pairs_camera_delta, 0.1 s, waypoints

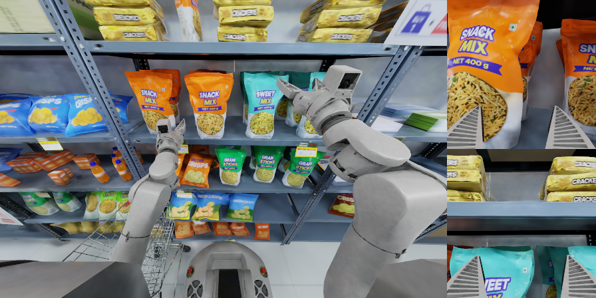R 259 -240 444, 1 -76 65, 100 1 -1, 119. L -256 -133 626, -24 -63 74, 97 -13 20, 101. Base. Camera 299, 0 -84 -54

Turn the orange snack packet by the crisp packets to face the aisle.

R: position x=+0 y=+0 z=+0 rotation rx=+0.4 ry=+0.0 rz=-0.1 grip=+1 | L: position x=+1 y=-3 z=-11 rotation rx=+0.0 ry=-0.5 rz=-0.6 grip=+6 | base forward=+0 left=+0 turn_left=-0.1
